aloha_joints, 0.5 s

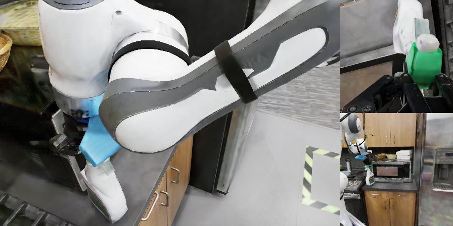R joints 3 15 34 -111 -22 136 43, 554 365 260, 26 3 -97, -11 99 0, 26. Camera 187 468 694, 54 -47 -70, -66 -75 0
[0.050, 0.263, 0.598, -1.936, -0.391, 2.375, 0.748, 0.29]

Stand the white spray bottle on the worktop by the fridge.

[0.033, 0.236, 0.615, -1.933, -0.368, 2.350, 0.715, 0.00]
